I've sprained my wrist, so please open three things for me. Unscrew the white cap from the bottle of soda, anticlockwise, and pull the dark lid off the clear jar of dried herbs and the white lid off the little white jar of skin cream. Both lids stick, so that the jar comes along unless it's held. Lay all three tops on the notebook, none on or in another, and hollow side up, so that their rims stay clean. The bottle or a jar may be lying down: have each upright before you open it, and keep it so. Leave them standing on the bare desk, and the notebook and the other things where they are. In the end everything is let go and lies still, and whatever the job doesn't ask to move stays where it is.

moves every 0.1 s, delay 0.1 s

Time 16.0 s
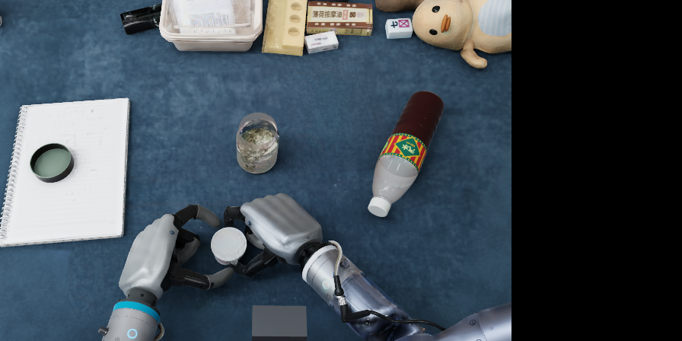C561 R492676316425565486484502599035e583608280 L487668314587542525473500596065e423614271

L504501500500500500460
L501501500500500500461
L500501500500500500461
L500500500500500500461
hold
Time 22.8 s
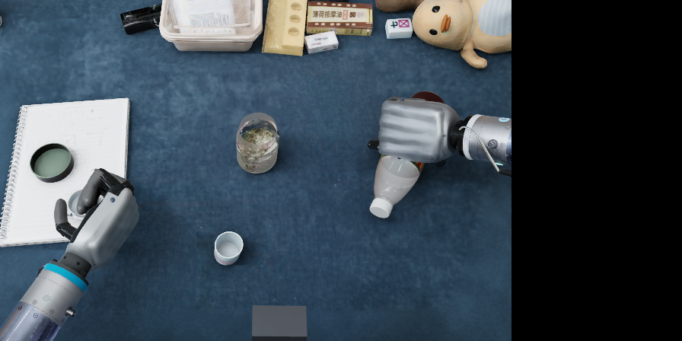C561 R560667356517594530412501548059e595565300 L440661332442537572578499563056e409598282

R475474488488507519490 L531479504473500479496
R469477483483509524490 L531480503472500479500
R468476483481509527490 L533480503472501478500
R470475483480510528490 L532480503473501479500
R472476485480510528490 L532479504473501479500
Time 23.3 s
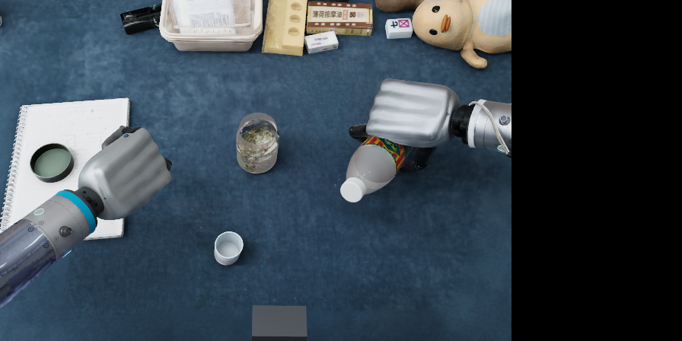C561 R547656347481598499424486564059e596561299 L457651333469587539577498564056e406568298

R472478485480510529490 L533479504472501479500
R471482486479510529490 L533479503472502479500
R470486484477510529490 L533479503473503479500
R467491482476510526490 L531482503475503480500
R480495490486505515490 L519489502485503489500
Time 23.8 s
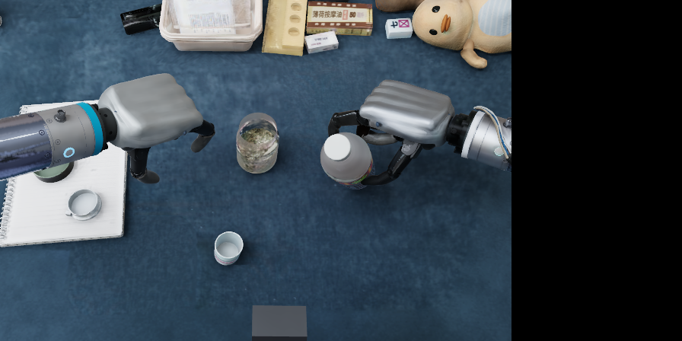C561 R533649338435570471447485583059e597570298 L475641334513598487575499566056e411542301

R478496489485505515490 L520489501484503488500
R475496487481507517490 L530483500475501479500
R470498481480506518490 L535480502473503477500
R483497491489504510490 L537482499473504476500
R494497499498502504490 L537482499473503476500
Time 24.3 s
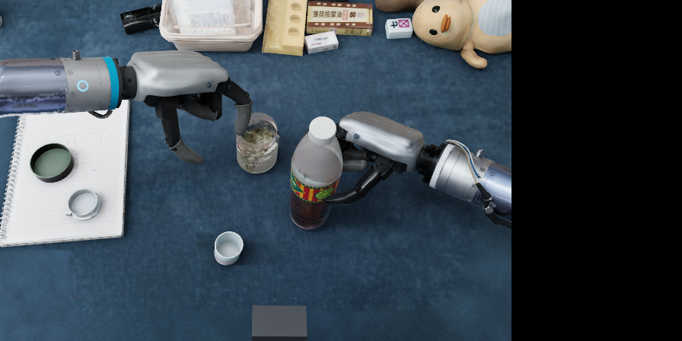C561 R521649330417539461458501591059e595579296 L490632336545573448576500566056e418546306

R499495504 L537482497472502476500
R499495502 L537481498473502476500
R498495501 L534483498474501477500
R498495502 L532484499475501478500
R499496502 L520490500484500486500
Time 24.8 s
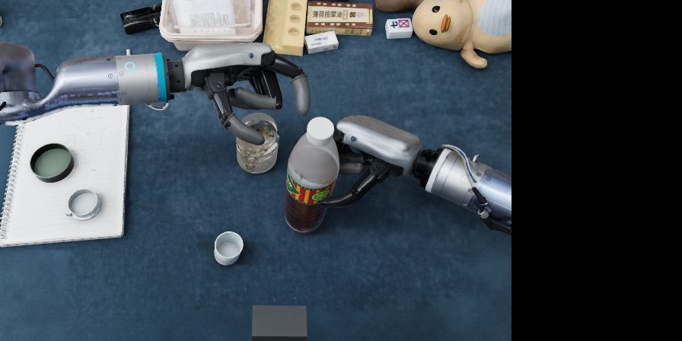C561 R521649330416537462459501591059e595580296 L509622336563514424577501564056e429567313

R499498501 L510495499494500493500
L502498501498499497500
hold
hold
hold
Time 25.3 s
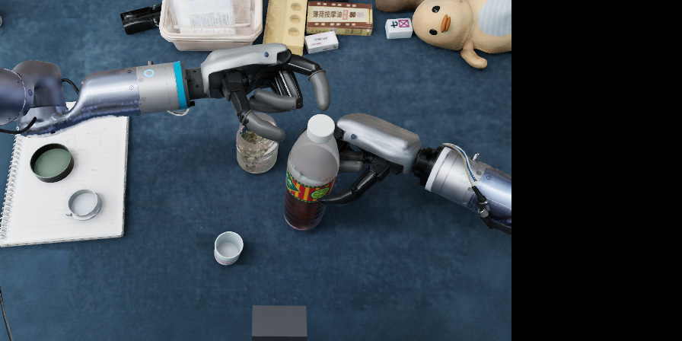C561 R521648331415537462459500591059e595580296 L513620336564500423577500564056e432575312

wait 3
R500503500
R501505500500500499490
R501510501501500498490 L501500500
R502514502 L501501499
R502515501501500498490 L506505492
R502513500 L511508487
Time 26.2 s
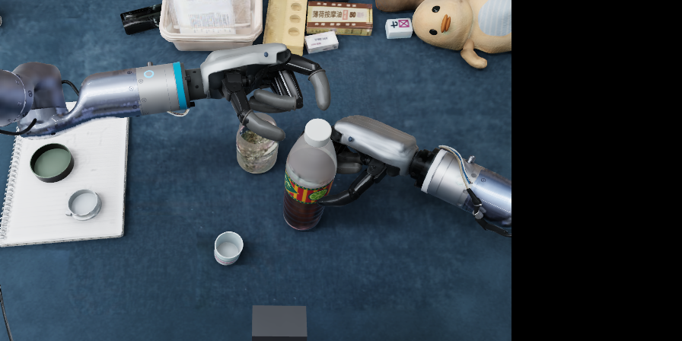C561 R520652332416539463459499591059e594583296 L513620335564500423577499564056e432575312

R501508499 L512508486
R501503499 L510507489
R501503498 L506504493499500500460
R501503498 L503502498499500500460
R502503499 L501501500500500500474
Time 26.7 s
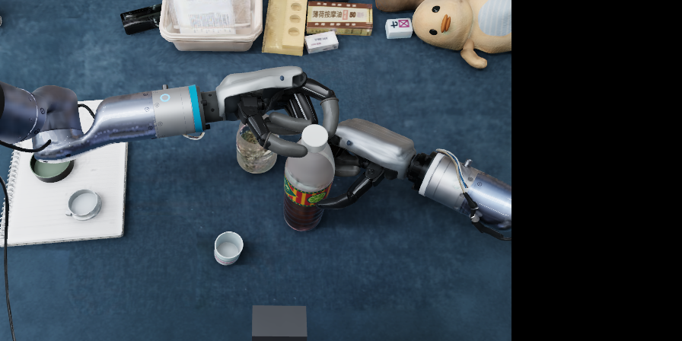C561 R520653332416539463459498591059e593585295 L517623330564499423577500564029e433576312

R502503499 L500501500500500501477
R502503499 L500501500500500501477
R502503499 L500501500501500501477
R502503499
R501503499
